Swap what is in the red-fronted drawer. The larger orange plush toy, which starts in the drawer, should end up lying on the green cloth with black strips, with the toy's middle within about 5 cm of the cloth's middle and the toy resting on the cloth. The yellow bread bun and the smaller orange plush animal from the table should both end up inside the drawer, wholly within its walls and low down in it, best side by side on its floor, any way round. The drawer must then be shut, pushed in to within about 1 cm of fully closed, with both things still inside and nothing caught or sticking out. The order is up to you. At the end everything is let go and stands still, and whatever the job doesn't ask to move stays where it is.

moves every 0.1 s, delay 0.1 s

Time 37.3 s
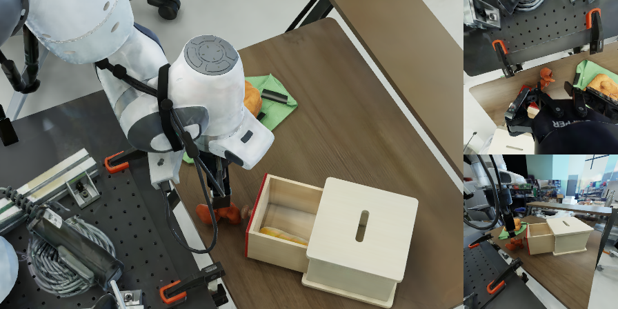C558 R494797419501600500483500599064e430640391

R500498498
R500498499
hold
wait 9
R498500499
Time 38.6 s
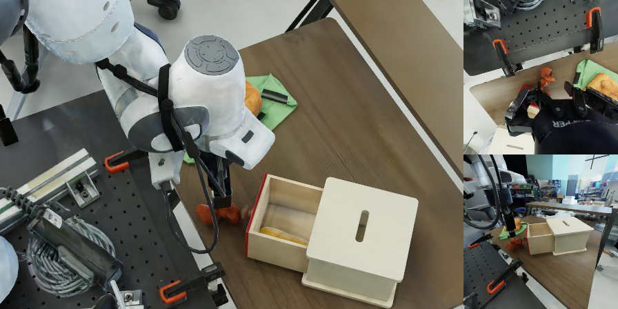C558 R494797419501600501484500599064e430640391

R498500499
R498500499
R497507497
R496514496
R496523495
R497532495
R498538496
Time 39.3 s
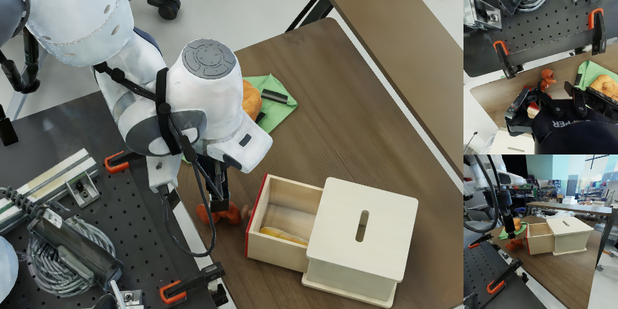C558 R493799418501600500484500599064e432641391

R500540497
R501539499
R503538501
R505531503
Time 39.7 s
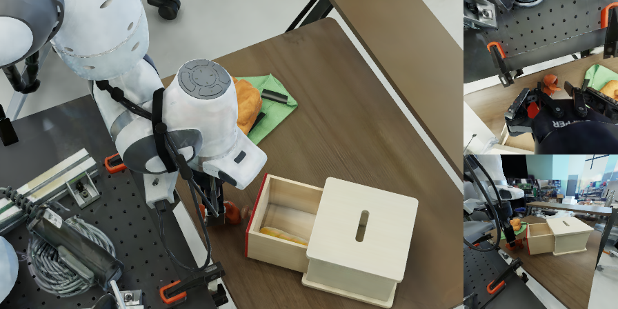C558 R492807416501600500484500599064e439645394

R507526503
R507519503
R507513503
R506510502
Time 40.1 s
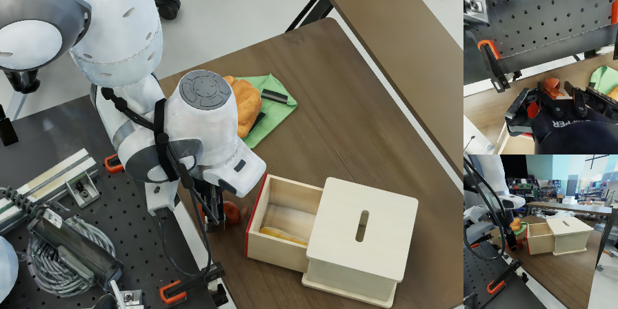C558 R492812416500600500484500599064e444648396

R505508502
R505508502
R505508502
R504507501500501500460
R503506501500500500460
